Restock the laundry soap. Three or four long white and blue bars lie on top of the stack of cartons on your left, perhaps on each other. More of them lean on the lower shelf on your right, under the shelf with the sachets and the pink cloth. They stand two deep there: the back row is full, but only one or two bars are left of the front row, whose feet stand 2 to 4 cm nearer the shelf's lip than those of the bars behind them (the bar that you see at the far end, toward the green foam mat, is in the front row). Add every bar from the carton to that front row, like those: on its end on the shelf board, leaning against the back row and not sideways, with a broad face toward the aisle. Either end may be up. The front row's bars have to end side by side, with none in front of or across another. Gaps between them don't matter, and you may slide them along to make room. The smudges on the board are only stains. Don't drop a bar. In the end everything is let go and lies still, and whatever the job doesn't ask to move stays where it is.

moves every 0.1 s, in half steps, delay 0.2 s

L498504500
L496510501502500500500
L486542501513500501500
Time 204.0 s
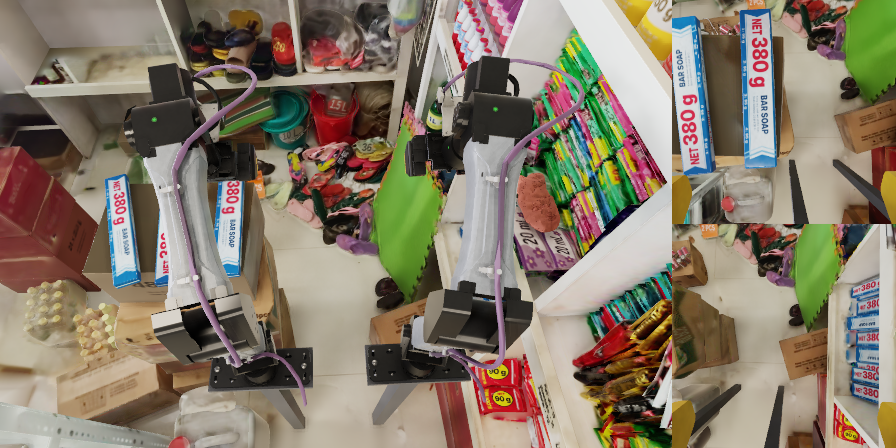C558 R547643372497588548600500506093 L445643368498588547600500505093

L474570503525500503500
L460594504544500503500
L453594518560502506500
L450594535570506510500
L449590550572508513500
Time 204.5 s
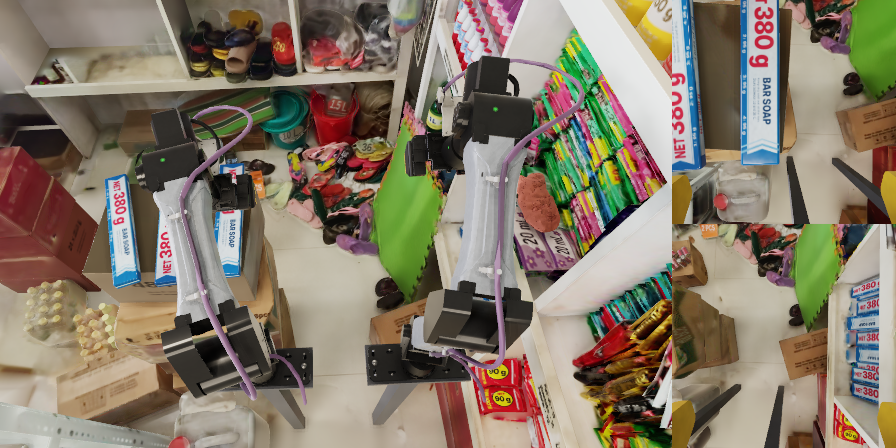C558 R547643372497588548600500506093 L440666362497587549599497511093

L458574562566510515500
L465558567561512516500
L474532571551512518500
L480524568540510516500
L483504557532508514500
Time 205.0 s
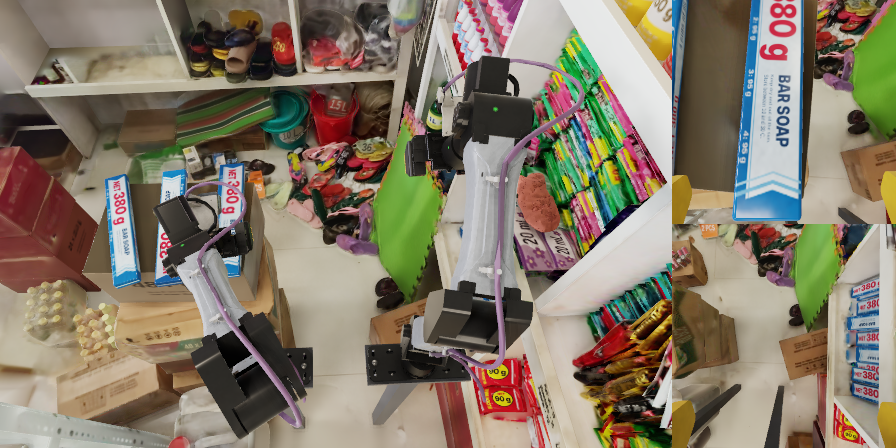C558 R547643372497588548600500506093 L435694364496574568599495511093

L489490545525508511500
L493474536522506510500
L498474527518506506500
L502482520513506503500
L505486515511506502500
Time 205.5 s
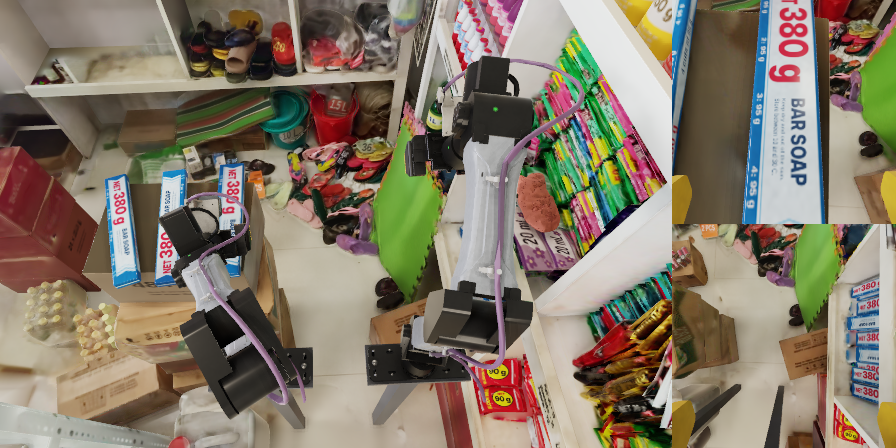C558 R547643372497588548600500506093 L432697369493567574599499510093

L507488513509506502500
L507490513508506500500
L506490511508506500500
L504492507506504501500
L503496503
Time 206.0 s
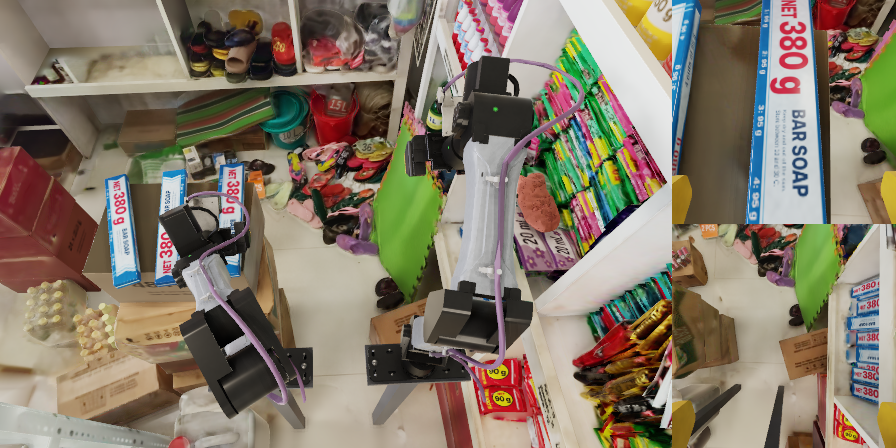C558 R547643372497588548600500506093 L432696370494565576600499509093

hold
hold
hold
hold
L500504500498500500495
